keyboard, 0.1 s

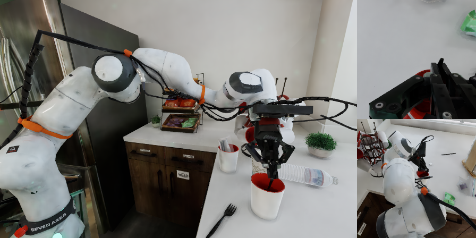R 250 269 350, -14 77 -62, -98 -3 18, 9. Camera 426, -1 27 96, 100 5 0

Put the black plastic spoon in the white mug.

> f3 x8
